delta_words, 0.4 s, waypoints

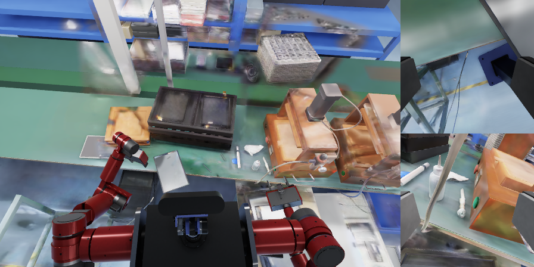R 407 1120 420, -4 33 94, 94 -30 15, 78. L -343 1143 544, 11 99 3, 92 -9 -37, 78. Camera 1253, 0 84 54, 100 0 0

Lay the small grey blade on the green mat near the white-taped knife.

R close 1 L right 143 down 46 away 50 tipaway 4 cw 24 tipright 2
